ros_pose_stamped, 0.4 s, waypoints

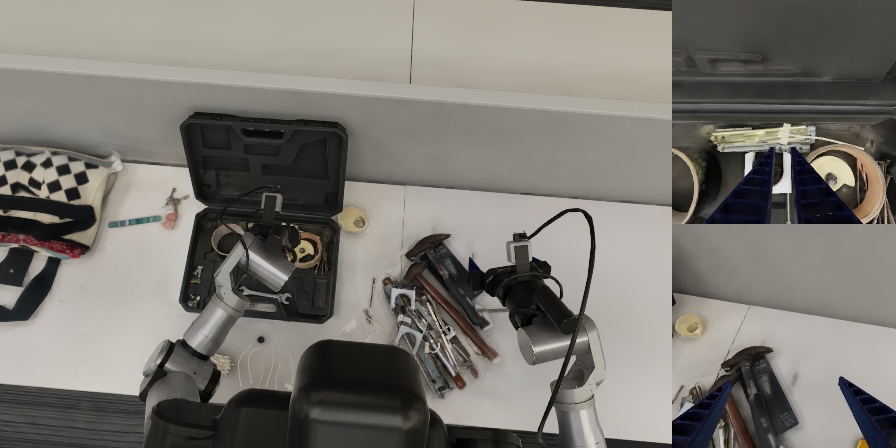R 427 -319 204, 75 22 -62, 26 -97 -3, 103. L 498 171 69, 58 1 -81, 1 -100 0, 18. Camera 49 2 1355, 35 2 -94, 8 -100 1
right_pose: {position: {x: 0.4272, y: -0.3190, z: 0.2035}, orientation: {x: -0.893, y: -0.111, z: -0.429, w: 0.071}}
right_gripper: {position: 0.1034}
left_pose: {position: {x: 0.4976, y: 0.1709, z: 0.0689}, orientation: {x: -0.953, y: -0.006, z: -0.304, w: 0.002}}
left_gripper: {position: 0.0181}

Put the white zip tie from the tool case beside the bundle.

left_pose: {position: {x: 0.5065, y: 0.1710, z: 0.0261}, orientation: {x: -0.948, y: 0.094, z: -0.302, w: -0.028}}
left_gripper: {position: 0.0178}
